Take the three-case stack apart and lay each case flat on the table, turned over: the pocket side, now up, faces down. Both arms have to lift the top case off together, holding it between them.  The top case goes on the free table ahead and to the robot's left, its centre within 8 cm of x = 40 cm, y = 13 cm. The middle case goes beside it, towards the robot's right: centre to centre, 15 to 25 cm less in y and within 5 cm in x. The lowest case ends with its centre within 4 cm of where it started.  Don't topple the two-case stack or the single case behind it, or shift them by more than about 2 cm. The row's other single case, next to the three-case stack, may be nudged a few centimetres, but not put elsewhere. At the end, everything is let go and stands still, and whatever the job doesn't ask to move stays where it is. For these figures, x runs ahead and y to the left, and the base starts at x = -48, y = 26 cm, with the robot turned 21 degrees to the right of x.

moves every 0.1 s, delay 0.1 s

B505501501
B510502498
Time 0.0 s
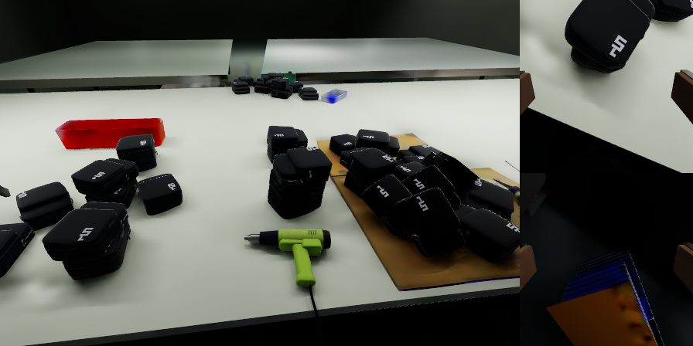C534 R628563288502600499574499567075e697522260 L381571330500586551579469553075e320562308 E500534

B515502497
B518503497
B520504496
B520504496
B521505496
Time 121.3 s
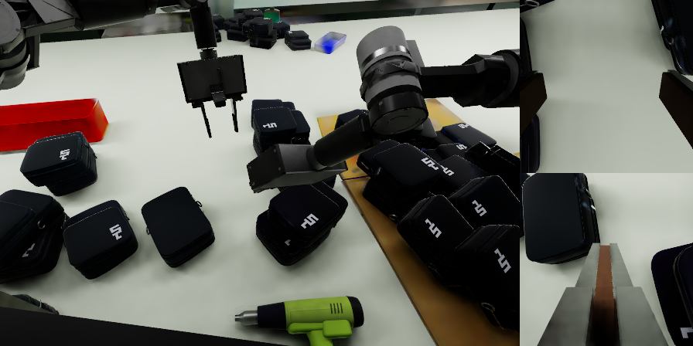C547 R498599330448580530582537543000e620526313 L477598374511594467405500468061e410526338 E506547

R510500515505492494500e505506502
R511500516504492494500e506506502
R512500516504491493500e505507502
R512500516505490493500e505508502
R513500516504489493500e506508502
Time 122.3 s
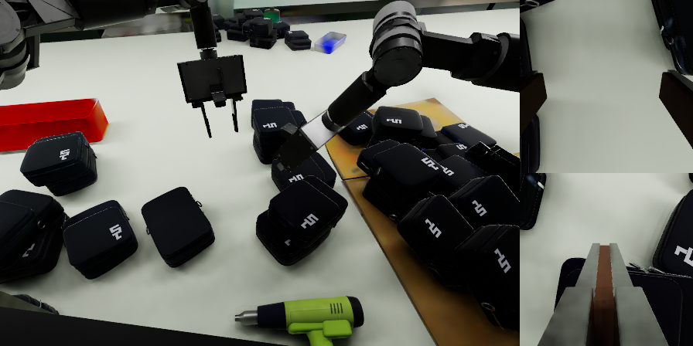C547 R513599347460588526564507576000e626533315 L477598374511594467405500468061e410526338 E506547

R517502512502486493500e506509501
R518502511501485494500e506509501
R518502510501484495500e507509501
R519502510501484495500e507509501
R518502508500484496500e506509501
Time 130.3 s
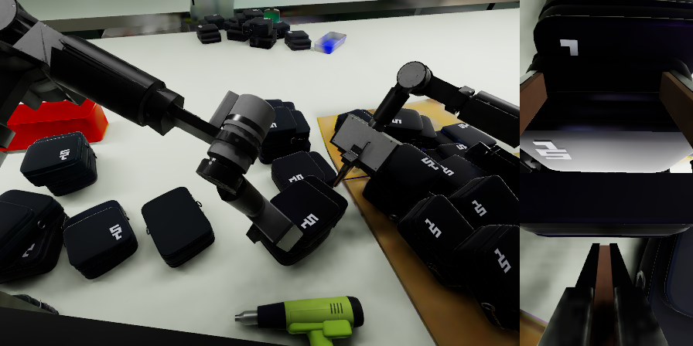C547 R551628356460588474435492575000e639567316 L512625322533590529434500575061e418526336 E506547

R500503500 L500503500
R500503500 L500503500
R500503500 L500503500
R500503499 L500503500
R500503499 L500503500
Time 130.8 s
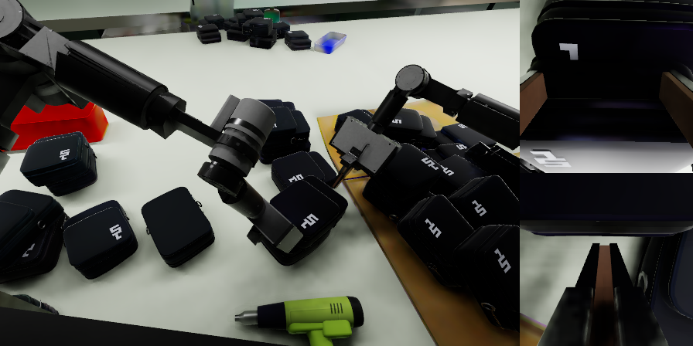C547 R550629356460588474435492575000e639568316 L512626322533590528434500575061e418527336 E506547

R500502500 L500503500
R500502500 L500503500
R500503500 L500502500
R500503500 L500502500e499508503
R500502500 L500503500e499509503
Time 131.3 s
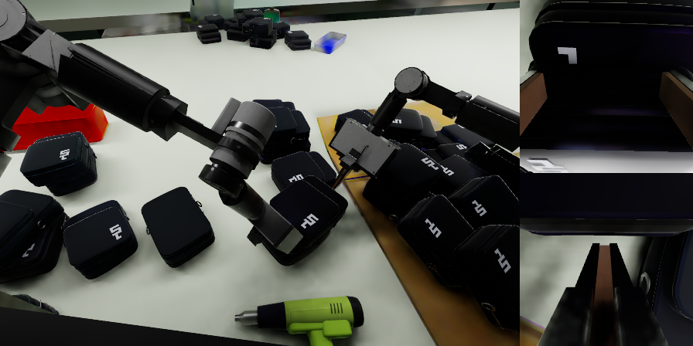C547 R550630356460588474435492575000e639569316 L512627322533590529434500575061e419528336 E506547

R499502500 L501503500
R499503500 L500503500
L500502500
hold
hold
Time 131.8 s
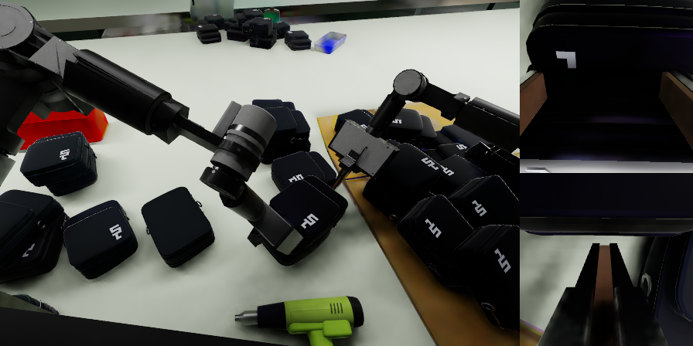C547 R550631356460588474435492575000e639569316 L512628322533590528434500575061e419530337 E506547

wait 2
R500500499 L501500501
R499500499
R498500499 L501500501
R498500498 L502500502
R498500498 L502500502
R498500498 L502501502
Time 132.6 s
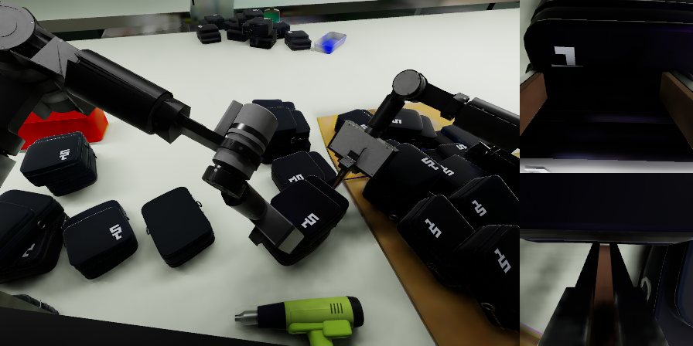C547 R550631355460588474435492575000e639569316 L513628323533590528434500575061e419530337 E506547

R498500498 L502500502
R498500498 L502500502
R498500497 L502500502
R498500497 L502500502
R498500498 L502500502e499506502
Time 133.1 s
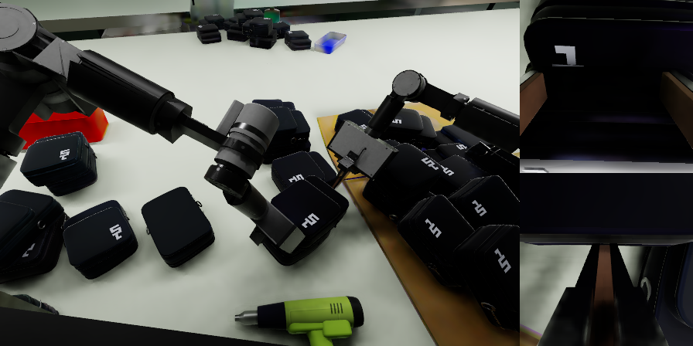C547 R549632355460588475435492576000e639569316 L513629323532590528434500575061e419531337 E506547

R498500498 L501500502e499506502
R498500498 L501500502
R499500498 L501499502
R499500498 L501499502
R498500498 L501500502
R498500498 L501500502
R499500498 L501499502
R499500498 L501499502
R498500498 L501500502
R498500498 L501500502
R498500498 L501499502
R499500498 L501499502
R499500498 L501500502
R498499498 L502500502
R498497498 L502497502
R498495498 L501495502
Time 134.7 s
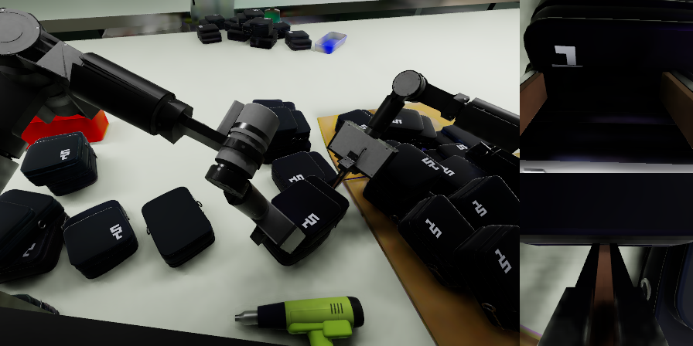C547 R549632355460588475435492576000e639569316 L513629323532591528434500575061e419532338 E506547

R498490498 L501490502
R498486498 L502486502
R497486500499499501500 L501485504502500498500
R497487501498499502500 L501485505503500497500
R497488500498500503500 L501484505502500497500
